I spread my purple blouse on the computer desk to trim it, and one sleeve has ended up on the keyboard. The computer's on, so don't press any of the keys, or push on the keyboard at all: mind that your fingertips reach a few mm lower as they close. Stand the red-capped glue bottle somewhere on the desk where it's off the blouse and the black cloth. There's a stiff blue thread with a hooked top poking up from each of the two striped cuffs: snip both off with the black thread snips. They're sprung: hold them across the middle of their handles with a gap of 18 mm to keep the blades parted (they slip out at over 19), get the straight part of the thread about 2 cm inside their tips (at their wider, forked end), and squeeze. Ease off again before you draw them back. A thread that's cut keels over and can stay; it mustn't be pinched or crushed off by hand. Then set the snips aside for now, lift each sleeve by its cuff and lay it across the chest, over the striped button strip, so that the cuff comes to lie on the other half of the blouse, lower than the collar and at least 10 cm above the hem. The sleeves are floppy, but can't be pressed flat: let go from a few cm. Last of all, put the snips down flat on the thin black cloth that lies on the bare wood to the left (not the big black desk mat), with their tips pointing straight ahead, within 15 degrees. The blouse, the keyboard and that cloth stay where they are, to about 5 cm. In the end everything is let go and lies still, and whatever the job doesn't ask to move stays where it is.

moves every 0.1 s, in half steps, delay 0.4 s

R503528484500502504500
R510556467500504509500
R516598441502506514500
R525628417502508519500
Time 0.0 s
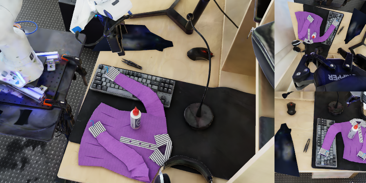C558 R494689409525597497507501600089e364610446

R531648401502508523500
R534656394502508523500
R541652393502508523500
R545646395502508523500
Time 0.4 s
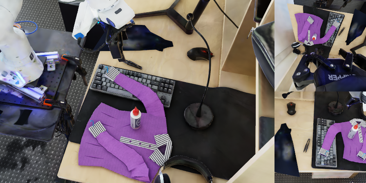C558 R494699404520598498509500600089e371609444

R546624411504506520500
R544604424504506515500
R537562447503504508500
R530528466
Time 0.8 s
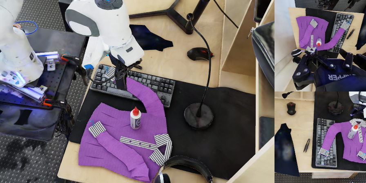C558 R495722391507600499514500599089e391610439

R523504480
R517490488
R511488492
R508490493
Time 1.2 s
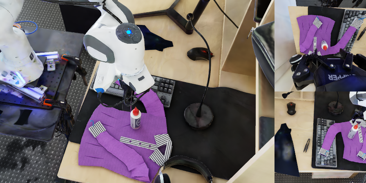C558 R499736383499600499517501598089e407613435

R504494495
R502496496
hold
hold
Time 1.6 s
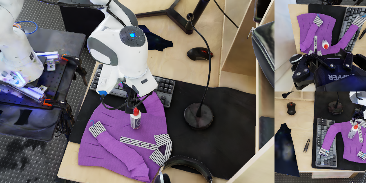C558 R501736382500600499517501598089e409614434

hold
hold
R499530502501500503494
R499560502501500503494
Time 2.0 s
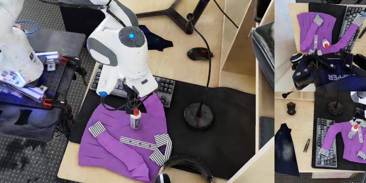C558 R501735381501600500517500599089e409614434

R502590501499500502488
R506610496498500499493
R506614496498498499489
R505610498499498497495
R506576501
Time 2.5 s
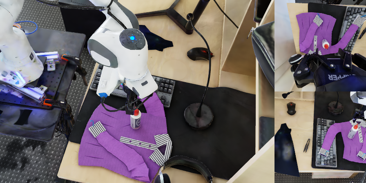C558 R501740381499600501517499599081e412616433

R506542501
R505514503
R508498502
R508496502498500495460
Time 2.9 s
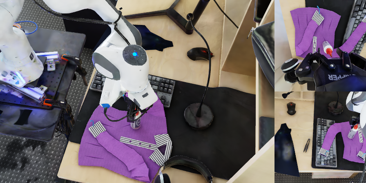C558 R501754381498600501517499599070e419619431

R507496504498500495460
R505496504497500496460
R500496504499500497462
R496498505498502499471
